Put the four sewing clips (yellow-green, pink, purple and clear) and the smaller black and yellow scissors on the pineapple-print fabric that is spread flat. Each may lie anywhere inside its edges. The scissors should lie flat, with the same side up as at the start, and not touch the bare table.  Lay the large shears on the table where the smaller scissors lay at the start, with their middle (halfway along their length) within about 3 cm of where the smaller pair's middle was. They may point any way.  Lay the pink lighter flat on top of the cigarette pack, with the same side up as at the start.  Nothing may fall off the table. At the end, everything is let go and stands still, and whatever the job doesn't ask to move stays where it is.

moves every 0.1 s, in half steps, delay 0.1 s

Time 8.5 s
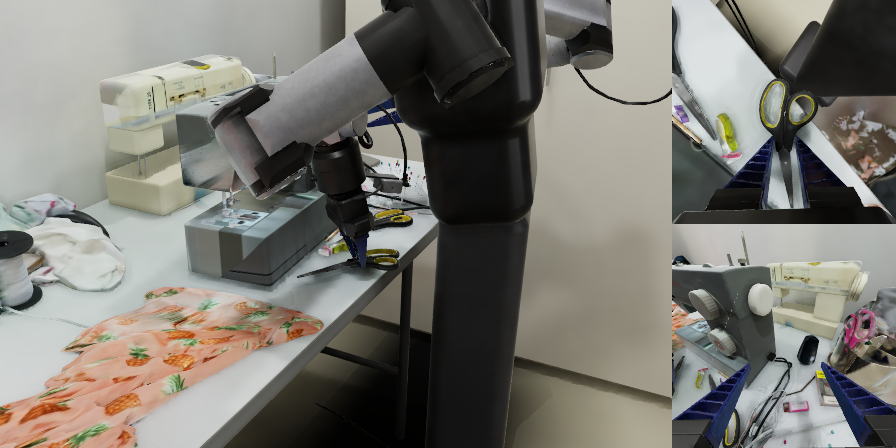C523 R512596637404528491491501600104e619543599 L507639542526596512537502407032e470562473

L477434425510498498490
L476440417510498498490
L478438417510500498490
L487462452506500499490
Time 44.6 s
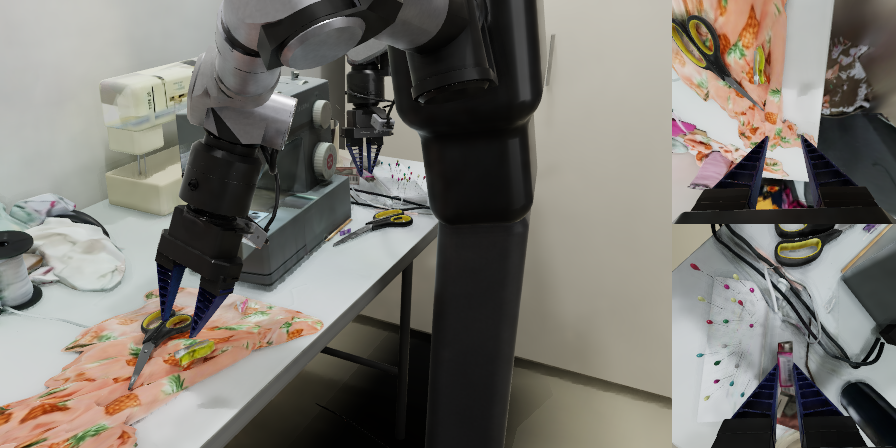C523 R515634646506596473408494461021e566532641 L445616446473595485579513440049e487508412

R492500510509452504490e486494503
R490500512509446504490e486494503
R491500514511442504490e486492501
R489498517511438504490e486490503
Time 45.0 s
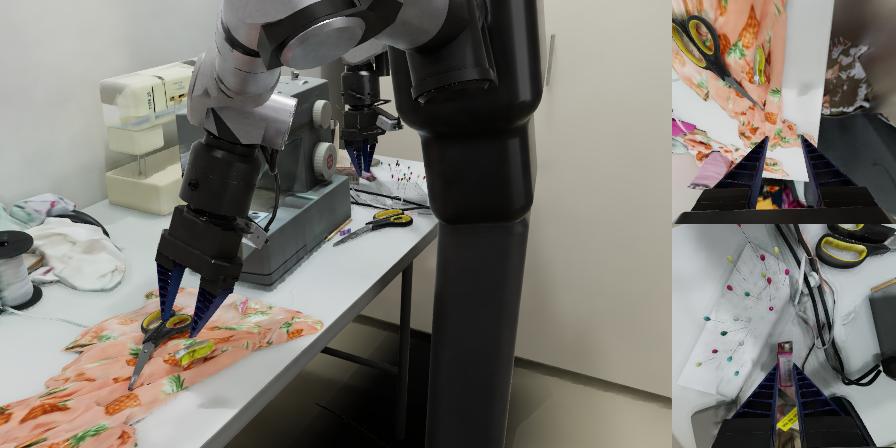C523 R514634648511598483432496427021e563530641 L445616446473595485579513440049e487508412

R489496517511434504490e486490501
R488494519511430502490e486488501
R486494519512428499490e484490501
R482492522512430499490e484488501
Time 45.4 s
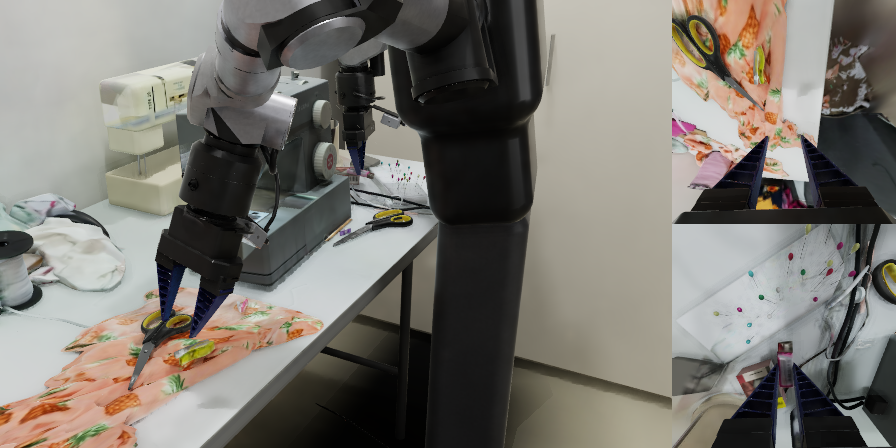C523 R512634652515599498476502403021e561528642 L445616446473595485579513440049e487508412

R482490520512430497490e486488501
R483488524514430497490e486488501
R482488520511430495490e488486501
R482488520511434494490e488488501
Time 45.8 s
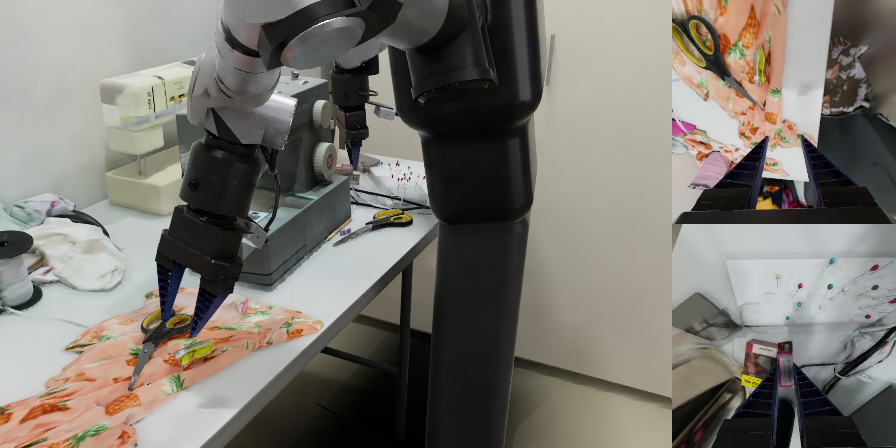C523 R508632657513598514528510405021e558526642 L445616446473595485579513440049e487508412

R482486520511438494490e488488501
R482486520511440494490e490488500
R484486520510446492490e492488500
R483486516510452492490e492490500
